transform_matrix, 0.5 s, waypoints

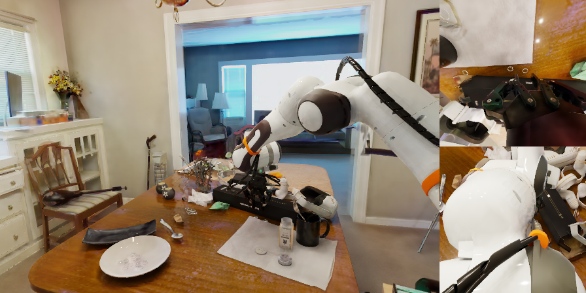R 558 -449 54, -3 -9 -100, 99 -11 -2, 39. Camera 225 542 535, 45 -87 -20, -89 -46 -1
matrix: 0.106 0.994 -0.030 0.558 0.990 -0.108 -0.090 -0.449 -0.093 -0.020 -0.995 0.054; gripper: 0.039

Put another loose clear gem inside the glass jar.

matrix: 0.160 0.987 -0.013 0.568 0.985 -0.161 -0.056 -0.451 -0.057 -0.004 -0.998 0.014; gripper: 0.038
